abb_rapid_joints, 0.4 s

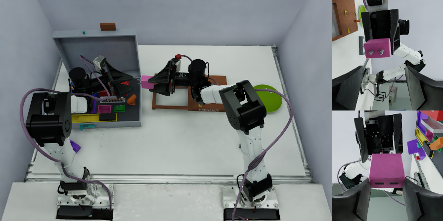R joints 26 129 76 52 -59 94, 393 66 193, 9 100 -2, -10 -1 -100, 48. L joints 3 108 47 57 68 -86, 387 151 208, 42 -91 -3, 0 -3 100, 68. Camera -166 6 976, 49 0 -87, 1 -100 0
T_ROB_R: MoveAbsJ [25.7,129.3,76.1,52.0,-58.7,93.9], vmax, fine, tool0;
T_ROB_R: g_MoveTo 47.8;
T_ROB_L: MoveAbsJ [2.5,107.8,47.0,57.2,67.5,-85.8], vmax, fine, tool0;
T_ROB_L: g_MoveTo 67.7;

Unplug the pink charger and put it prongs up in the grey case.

T_ROB_R: MoveAbsJ [25.9,129.8,76.3,57.1,-58.4,93.9], vmax, fine, tool0;
T_ROB_R: g_MoveTo 35.3;
T_ROB_L: MoveAbsJ [2.7,107.8,46.4,56.9,67.2,-86.2], vmax, fine, tool0;
